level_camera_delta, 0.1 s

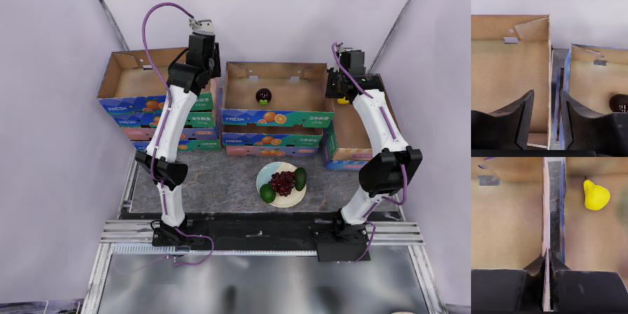R 323 668 647, 4 65 76, 100 1 -7, 3. L -117 547 663, -3 42 90, 100 0 4, 36. Camera 955, -4 87 49, 100 5 0

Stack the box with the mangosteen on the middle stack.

R500503498499500501497 L500501500500501500499
